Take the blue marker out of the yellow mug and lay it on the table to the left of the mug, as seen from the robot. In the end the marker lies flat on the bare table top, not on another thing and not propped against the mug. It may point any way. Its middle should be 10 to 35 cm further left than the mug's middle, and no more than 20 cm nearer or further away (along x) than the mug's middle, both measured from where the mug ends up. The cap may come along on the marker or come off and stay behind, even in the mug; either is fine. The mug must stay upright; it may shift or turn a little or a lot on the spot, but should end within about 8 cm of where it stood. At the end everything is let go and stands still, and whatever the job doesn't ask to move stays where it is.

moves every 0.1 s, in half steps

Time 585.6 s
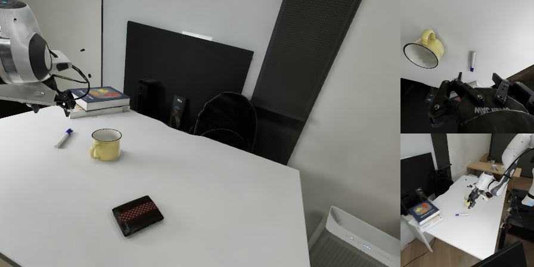C526 R393588417494590542401500485088e416457310

done
